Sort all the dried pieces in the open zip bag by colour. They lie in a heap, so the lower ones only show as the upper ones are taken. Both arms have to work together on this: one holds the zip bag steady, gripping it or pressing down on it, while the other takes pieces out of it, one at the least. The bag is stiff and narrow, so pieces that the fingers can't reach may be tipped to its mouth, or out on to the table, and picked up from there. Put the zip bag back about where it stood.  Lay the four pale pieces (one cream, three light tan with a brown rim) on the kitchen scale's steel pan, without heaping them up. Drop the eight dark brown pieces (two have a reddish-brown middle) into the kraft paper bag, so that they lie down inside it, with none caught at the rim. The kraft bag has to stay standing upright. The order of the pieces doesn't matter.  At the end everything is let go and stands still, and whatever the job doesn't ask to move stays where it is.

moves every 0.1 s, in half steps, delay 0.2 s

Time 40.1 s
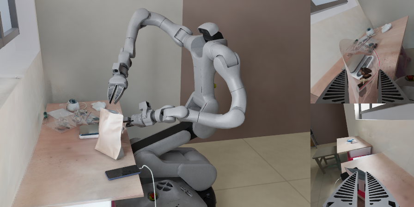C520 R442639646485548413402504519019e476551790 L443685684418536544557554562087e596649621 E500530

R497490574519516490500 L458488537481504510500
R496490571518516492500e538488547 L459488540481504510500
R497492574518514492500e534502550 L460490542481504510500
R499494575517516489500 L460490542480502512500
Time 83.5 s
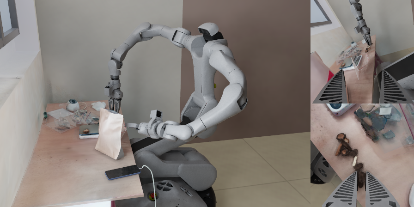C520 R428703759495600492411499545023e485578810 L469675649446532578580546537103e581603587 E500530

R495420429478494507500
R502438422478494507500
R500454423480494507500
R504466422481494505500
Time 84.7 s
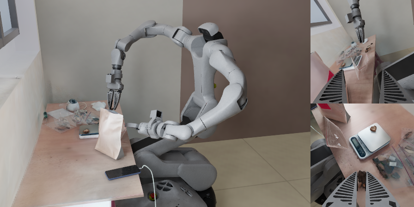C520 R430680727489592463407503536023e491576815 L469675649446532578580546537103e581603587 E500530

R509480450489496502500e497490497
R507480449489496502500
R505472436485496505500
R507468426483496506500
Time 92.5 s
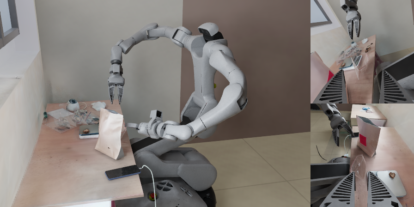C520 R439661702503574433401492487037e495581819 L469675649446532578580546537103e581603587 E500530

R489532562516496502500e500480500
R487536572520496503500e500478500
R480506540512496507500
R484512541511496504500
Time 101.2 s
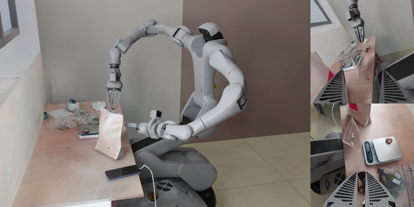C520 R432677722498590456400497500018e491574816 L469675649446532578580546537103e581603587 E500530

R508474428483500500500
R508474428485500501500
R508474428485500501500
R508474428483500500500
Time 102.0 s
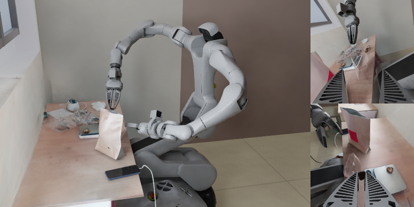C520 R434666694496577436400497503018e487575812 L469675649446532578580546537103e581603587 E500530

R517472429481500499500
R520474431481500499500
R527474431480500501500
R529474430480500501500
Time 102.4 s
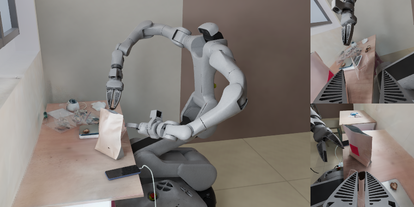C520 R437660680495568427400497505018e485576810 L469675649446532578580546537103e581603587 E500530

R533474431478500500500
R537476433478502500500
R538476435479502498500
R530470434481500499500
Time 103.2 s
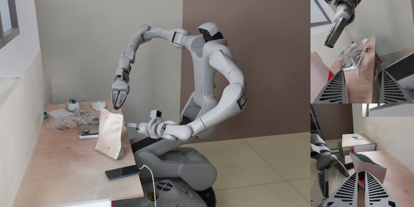C520 R446649653492545411400499508018e481581805 L469675649446532578580546537103e581603587 E500530

R480450424487500501500e469516452
R487470439491500501500
R493484467
R499492487
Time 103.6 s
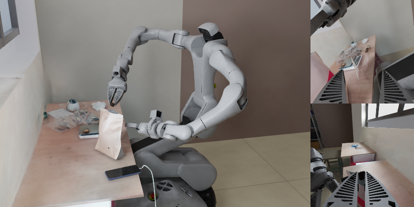C520 R443639638491536407400499509018e476583798 L469675649446532578580546537103e581603587 E500530

R499496497
R501496498
R501496498
R501496498
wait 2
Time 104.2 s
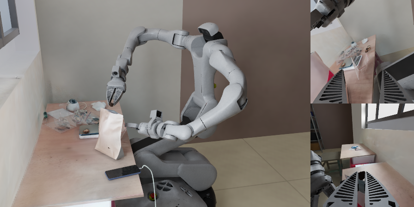C520 R442637636491534406400499509018e474584795 L469675649446532578580546537103e581603587 E500530

hold
hold
R500500500500500500516
R500500500500500500516
R500500500500500500511
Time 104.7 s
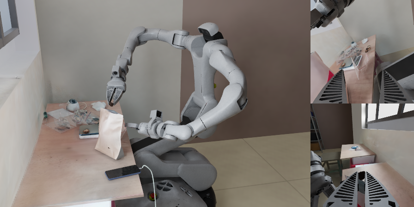C520 R442637635491534406400499509020e474584795 L469675649446532578580546537103e581603587 E500530

hold
hold
hold
hold
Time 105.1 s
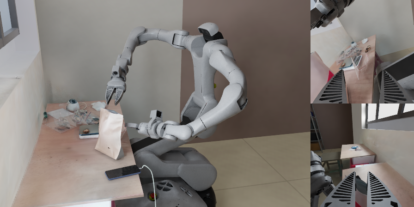C520 R442637635491534406400499509033e474584795 L469675649446532578580546537103e581603587 E500530

hold
hold
hold
hold
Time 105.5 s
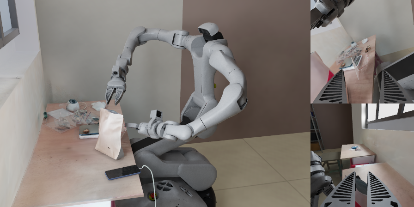C520 R442637635491534406400499509033e474584796 L469675649446532578580546537103e581603587 E500530

R499500525503500499500
R497502552506498500500
R494512573511498500500
R492516576515498501500
R493518574515498501500
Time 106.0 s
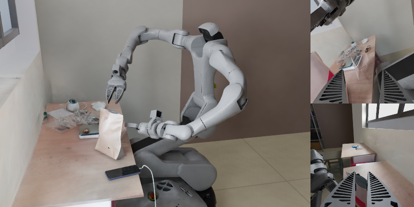C520 R442637641492536407400499508033e477583799 L469675649446532578580546537103e581603587 E500530

R492524572516496502500
R490532571518496503500
R488534570521496502500e519500522
R490536571521496502500
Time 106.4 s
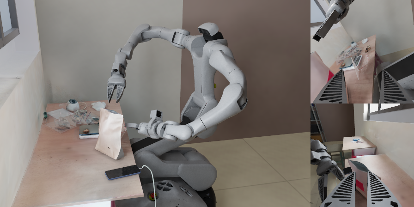C520 R441642655494546411400498505033e482581807 L469675649446532578580546537103e581603587 E500530

R490538571521496502500
R490538571521496502500
R486536570521496502500
R486538570521496502500
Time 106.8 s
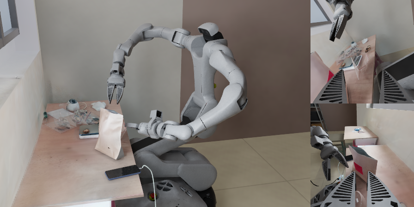C520 R440649669497558418400496501033e485580810 L469675649446532578580546537103e581603587 E500530

R486540570521496502500
R486540570523496500500
R486540570523496500500
R487540568523496502500
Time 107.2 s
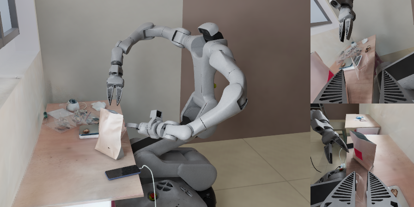C520 R438656682499568427400495497033e487579812 L469675649446532578580546537103e581603587 E500530

R487542566523496502500
R487542566523496500500
R487542568523494500500
R485542567523494502500
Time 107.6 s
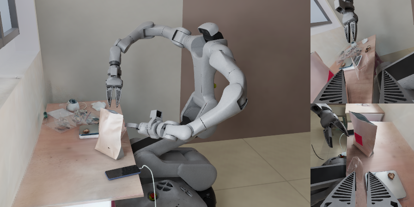C520 R436664695500579438400494493033e487577812 L469675649446532578580546537103e581603587 E500530

R485542567523496502500
R487542566525496501500
R486542565525494501500
R485542567525494501500
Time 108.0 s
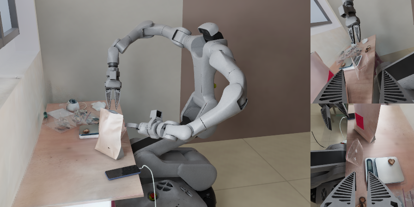C520 R434672708501587451401495488033e486576811 L469675649446532578580546537103e581603587 E500530

R485544567523496500500
R487544568523496500500
R487544568525494501500
R491542563523494500500
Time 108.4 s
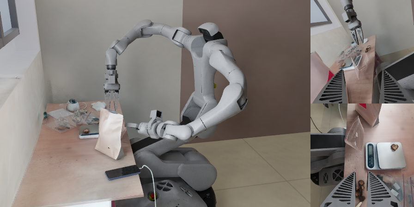C520 R431680720502594465401496483033e483574808 L469675649446532578580546537103e581603587 E500530

R494528543515496499500
R496524537513498501500
R494524538513498501500e496510494
R495524536513498501500e494510493
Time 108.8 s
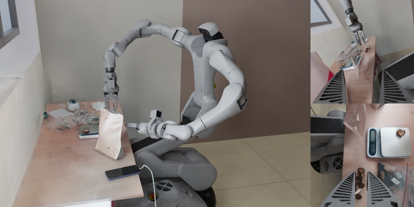C520 R429686729502597477402497479033e481573805 L469675649446532578580546537103e581603587 E500530

R497520529511500500500
R497514525509500499500
R497514525507498498500
R498514523507498498500
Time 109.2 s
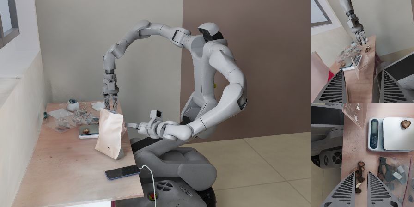C520 R427689734501599484402498478033e480574804 L469675649446532578580546537103e581603587 E500530

R501512520506498500500
R499512519506498500500
R499512519506500500500
R499508515
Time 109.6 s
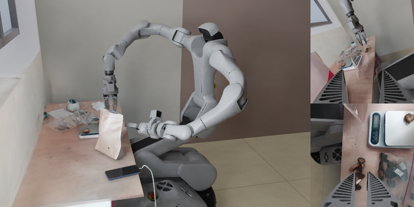C520 R427691737502599487403499477033e480574803 L469675649446532578580546537103e581603587 E500530

R499506513
R498504510
R501504509
R501504509
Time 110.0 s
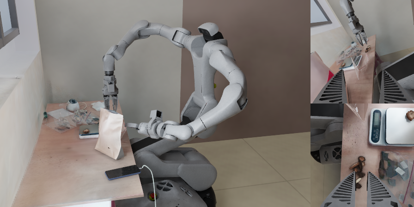C520 R427692738501599488403499477033e479574803 L469675649446532578580546537103e581603587 E500530

R499504508
R499502504
R499502504
R500502504
hold
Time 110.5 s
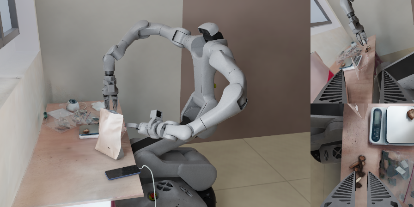C520 R427692739501599489403499477033e479574803 L469675649446532578580546537103e581603587 E500530

hold
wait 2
R504510478502504501509
R508520456502510501509
R515524444501510498505
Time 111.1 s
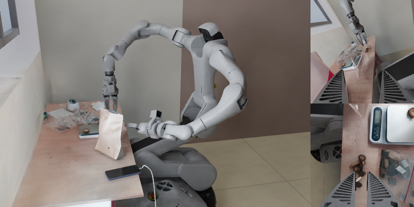C520 R427693739501599490403499478035e479574802 L469675649446532578580546537103e581603587 E500530

R517524455503508499500
R512520464503506499500
R510520474
R505520482
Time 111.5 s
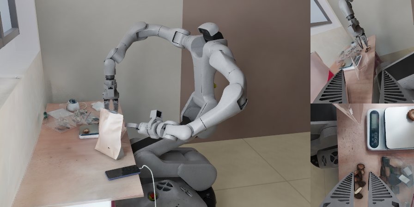C520 R428697731500600491401499484040e475576797 L469675649446532578580546537103e581603587 E500530

R503518486
R503514486
R504512484
R503506486
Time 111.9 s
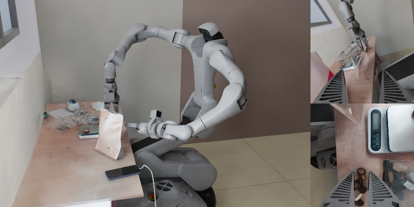C520 R429701729500600492401499485040e473578794 L469675649446532578580546537103e581603587 E500530

R502506490
R501510492
R501510492
R502504490
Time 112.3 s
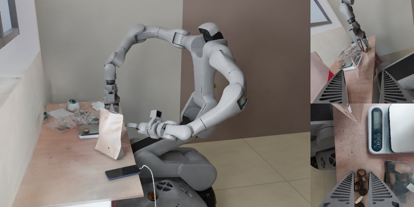C520 R429703729500600492401499485040e473579793 L469675649446532578580546537103e581603587 E500530

R500500489
R500498489
R500498489
R500498489
R500498489
R501498492
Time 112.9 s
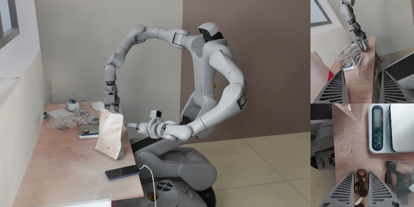C520 R429704729500600492401499485041e473580793 L469675649446532578580546537103e581603587 E500530

R502498494
hold
hold
R501500498500500500480
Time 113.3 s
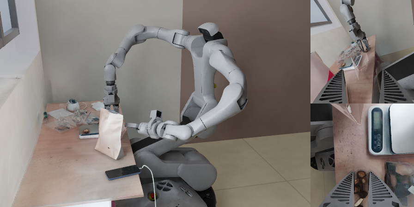C520 R429704728500600492401499485041e473580793 L469675649446532578580546537103e581603587 E500530

R501500498500500500480
R500500500500500500491
hold
hold
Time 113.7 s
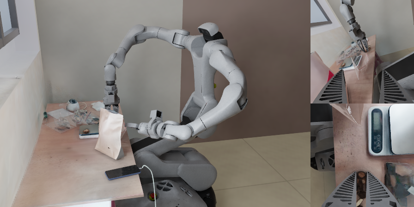C520 R429704727500600491401499485025e473580792 L469675649446532578580546537103e581603587 E500530

hold
R502500501500500500506
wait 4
R498498493
R502496484
R500468483496502500500
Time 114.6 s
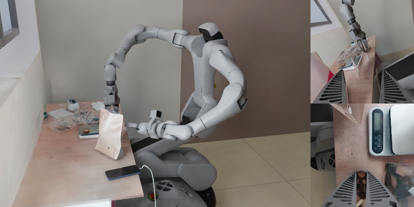C520 R430704727501600491401499485025e473580793 L469675649446532578580546537103e581603587 E500530

R502442490492502499500
R502416467483504500500
R504406439474504501500
R508412417470506499500
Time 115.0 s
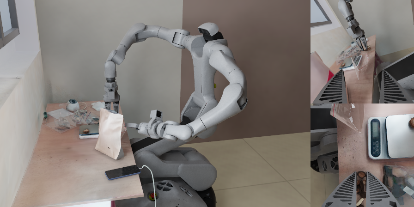C520 R430696724501599487401499486025e474577794 L469675649446532578580546537103e581603587 E500530

R511424406468506500500
R510432401468506500500e512518520
R512432402466506500500e511524517
R519444411467506496500
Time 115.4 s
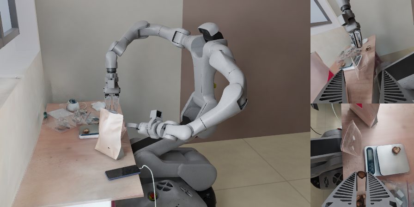C520 R432679706500594466401496491025e477575799 L469675649446532578580546537103e581603587 E500530

R520444409467504496500
R517450417470504499500
R518460432472504500500
R520464437475504499500
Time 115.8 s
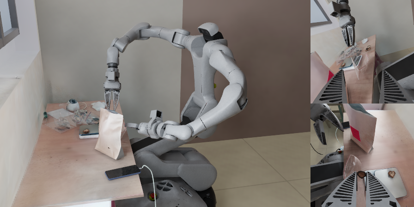C520 R435666687499584446400496496025e478579802 L469675649446532578580546537103e581603587 E500530

R513480462484502498500
R515482461481502499500e509524510
R519474445473506498500
R524480449475504497500
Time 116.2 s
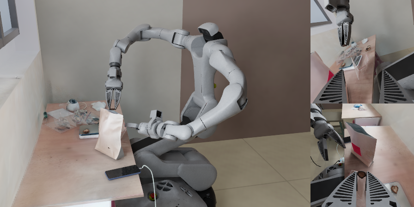C520 R437660676497575433400496499025e480582804 L469675649446532578580546537103e581603587 E500530

R524480449473504498500
R526472437467506498500
R524484455475504497500
R517482455479502498500
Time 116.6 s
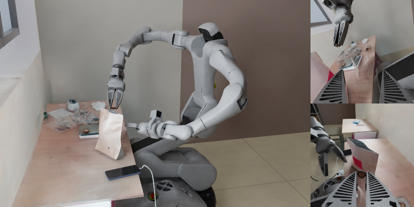C520 R441654665495561421400496503025e482587807 L469675649446532578580546537103e581603587 E500530

R513470443477504500500
R516466436477504500500
R509456422479502498500
R498442405481500499500
